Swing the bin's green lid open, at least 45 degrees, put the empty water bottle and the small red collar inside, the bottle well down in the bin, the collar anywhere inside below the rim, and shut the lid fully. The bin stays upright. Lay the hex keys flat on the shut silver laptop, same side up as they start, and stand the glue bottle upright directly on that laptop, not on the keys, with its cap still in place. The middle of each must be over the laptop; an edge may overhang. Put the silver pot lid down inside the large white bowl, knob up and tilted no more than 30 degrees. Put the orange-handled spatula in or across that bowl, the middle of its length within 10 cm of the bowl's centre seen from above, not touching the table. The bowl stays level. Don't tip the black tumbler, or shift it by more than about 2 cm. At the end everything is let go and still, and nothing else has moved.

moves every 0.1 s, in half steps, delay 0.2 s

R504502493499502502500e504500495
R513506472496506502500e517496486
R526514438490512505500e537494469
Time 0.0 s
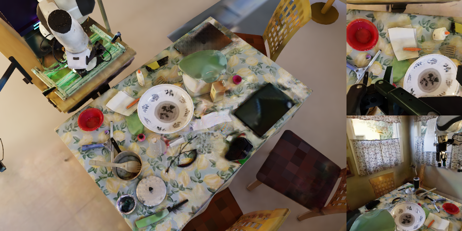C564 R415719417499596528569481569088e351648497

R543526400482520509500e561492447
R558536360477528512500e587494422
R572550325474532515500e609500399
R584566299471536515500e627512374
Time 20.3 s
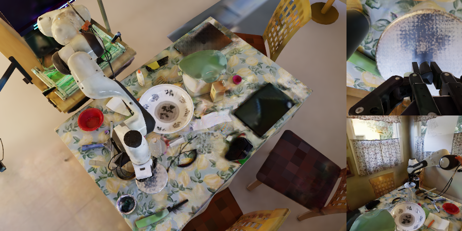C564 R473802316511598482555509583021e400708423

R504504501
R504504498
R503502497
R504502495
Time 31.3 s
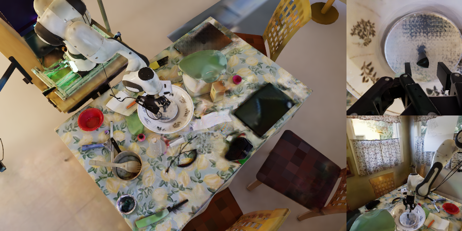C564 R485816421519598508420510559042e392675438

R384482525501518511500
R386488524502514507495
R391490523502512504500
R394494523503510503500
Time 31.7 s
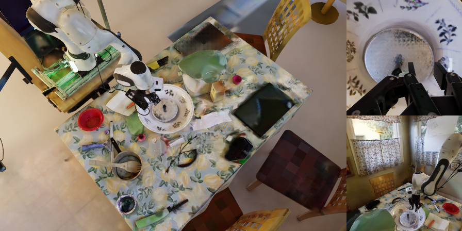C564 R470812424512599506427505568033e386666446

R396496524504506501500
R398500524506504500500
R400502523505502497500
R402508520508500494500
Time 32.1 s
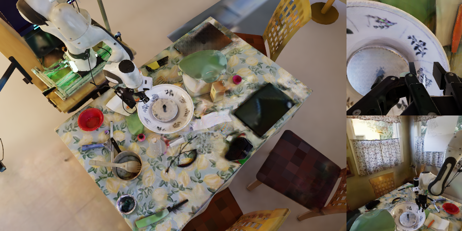C564 R457812426511599507431503572030e381661449

R405514519511500491500
R412528520514498486500
R422540521517498483500
R451554524517496483500
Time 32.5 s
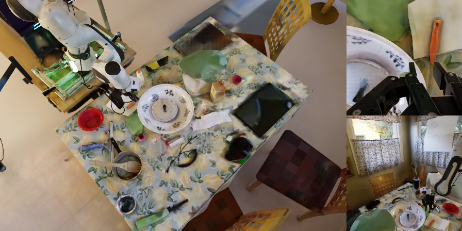C564 R443813428513599511432501573030e373659451

R478560526516496484500
R498560524512496486500
R504546519509496489500
R511540515505496494500
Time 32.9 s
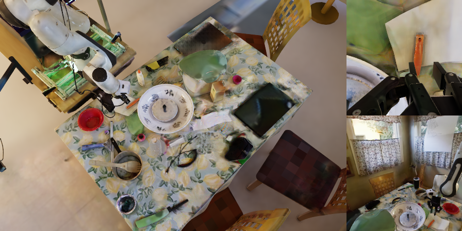C564 R432819430518597517432499573030e365662445

R514536509502496494500
R515534504501496496500
R514532502
R513530500
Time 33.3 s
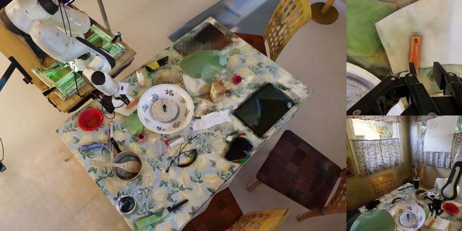C564 R431825433521596521432499573030e366667439

R511530499
R510530501
R510528501
R510524501
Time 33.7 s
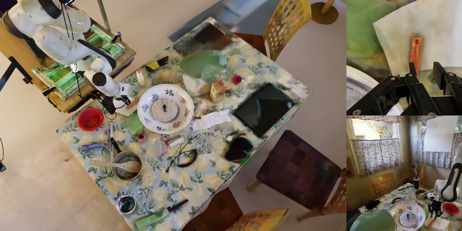C564 R432828434522595521432500573030e368669437

R510518498
R508514496
R508512496
R505512497
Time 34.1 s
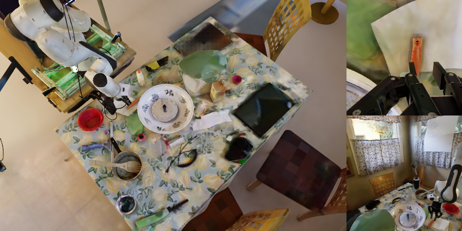C564 R432830435522595521432500573030e369671435

R507510498
R506510500
R506508500
R503504500
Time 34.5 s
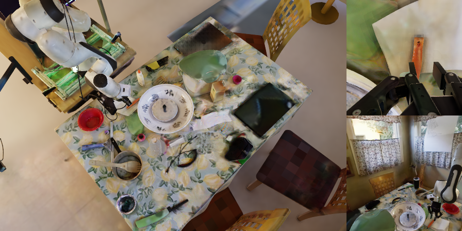C564 R433831434522595521431500573030e370672435

hold
hold
hold
hold
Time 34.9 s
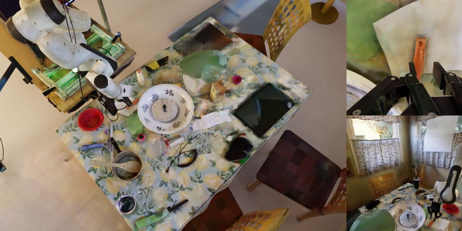C564 R434832434522595522431500572030e370673433

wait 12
R500504500
R503508503497498497500
R505512504
R506518508
R510522513498500496500
R510522513
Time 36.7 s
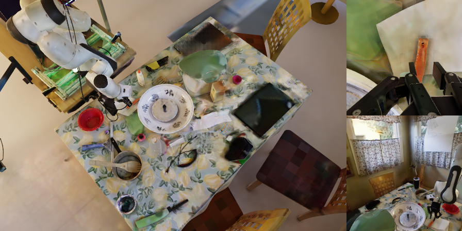C564 R434832433523595520431502572030e371673433

R510526516498500496500
R510526516
R510526516
R508526515
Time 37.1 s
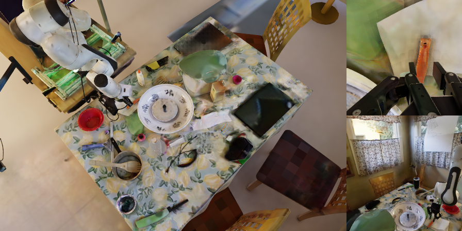C564 R435833434524595518431504572030e373674433

R508528512
R509530511
R511532509
R512534505
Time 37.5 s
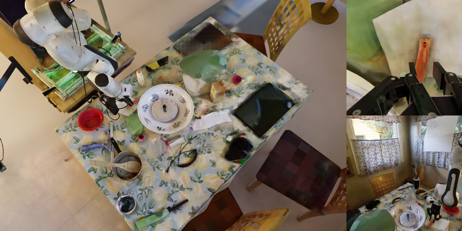C564 R435836435525595518430505571030e377676432

R512534502
R510534501
R509534502
R509534502
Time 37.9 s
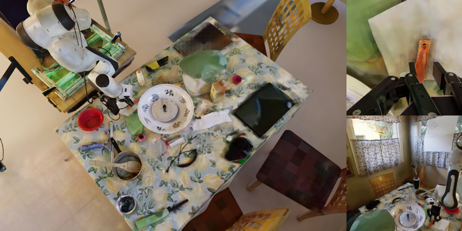C564 R435838436525595518430505571030e379678431

R509536502
R509536502
R509536502
R507536504
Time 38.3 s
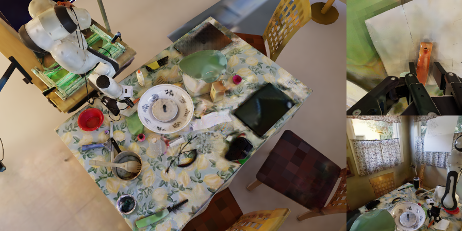C564 R436840436525595518430505571030e380680429

R500500500500500500500
hold
hold
hold
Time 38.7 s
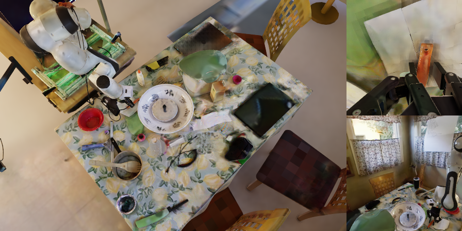C564 R436841436525595517430506571030e381680429

R499500502
R499496502
R499496502502502501495
R499496502502502501495
R497496503
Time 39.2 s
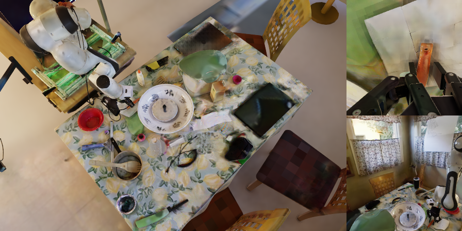C564 R436840436525595517430506571030e381680429

R496498505
R498498506
R498498506
R498498506
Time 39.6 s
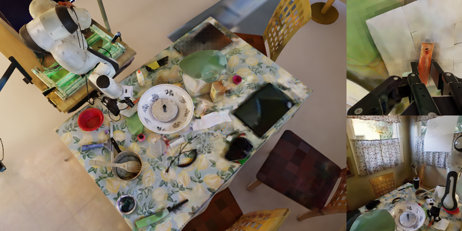C564 R436840435526595517430506571025e381680430

R496500505
R497500503
hold
R499500502500498500474
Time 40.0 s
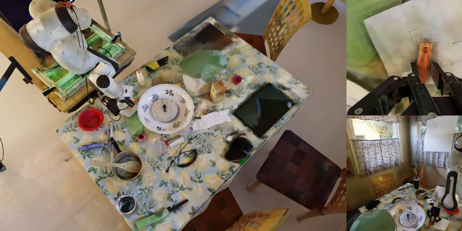C564 R436840436525595517430506572025e380680430

R500500500500498500474
R500500500500500500477
R500500497500500500484
R500500497498500499484
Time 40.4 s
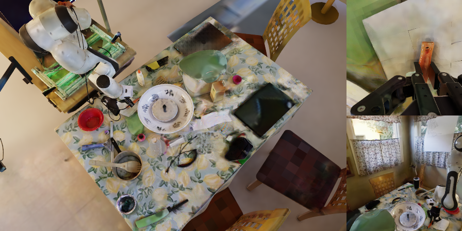C564 R436840436525595517430505571016e380679430

R501500498498500499484
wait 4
R499486502
R499474504
R498454506
R498438506
R495418506
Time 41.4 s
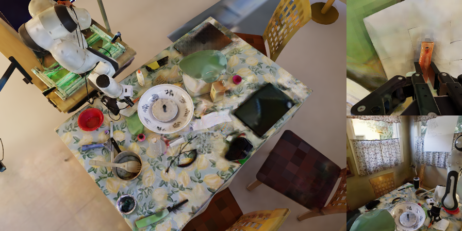C564 R436839436525595517430506571016e379678431

R490406505
R487396502
R482394500
R480426499
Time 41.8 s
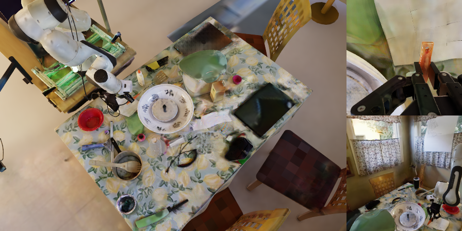C564 R437827437528595518430507571016e371671436

R480458499
R489484501
R500494503
R507496501
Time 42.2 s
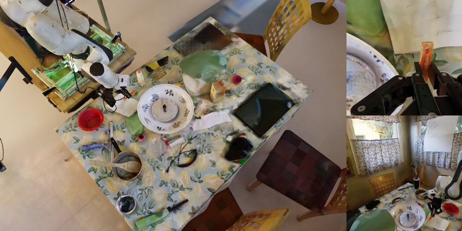C564 R435817437526595517430507571016e361663444

R508496496
R507496495
R505496494
R504498493
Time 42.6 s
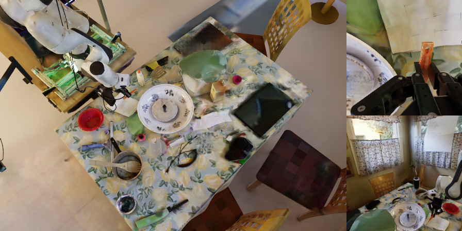C564 R435816438526595517430506571016e361662445

R504498493
R502500494
R503500497
hold
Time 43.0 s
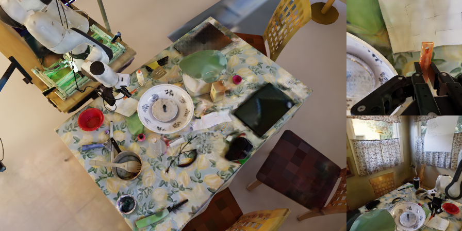C564 R435816438525595517430506571016e361662446

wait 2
R515498482500500503490
R529496462497500503490
R543492442496500505490
R553492435496500505490
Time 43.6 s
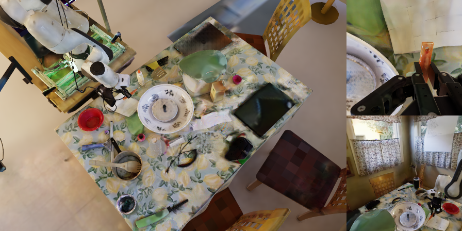C564 R435816437525595517430506571016e361662446

R556494434496500505490
R556498434496500505490
R557500436499500504490
R557502436499500504490
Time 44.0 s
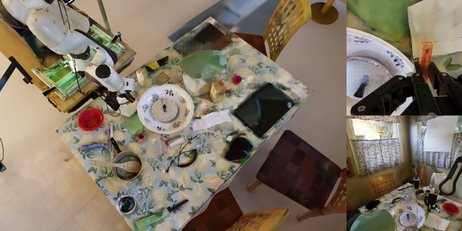C564 R441813426522597512430507571016e364662445

R557512436499500504490
R557520436499500504490
R549538445499500504490
R543548455499500504490
